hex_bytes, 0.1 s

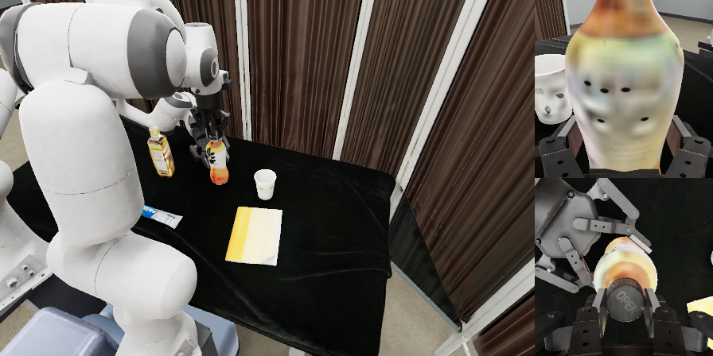R -178 572 832, 0 100 -1, 93 0 -36, 28. L -178 695 834, 47 28 -84, -87 0 -49, 63. Camera 792, 0 68 73, 100 0 0

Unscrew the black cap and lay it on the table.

7FF7FE7FB8047FD813FFF800800800800800800B8D
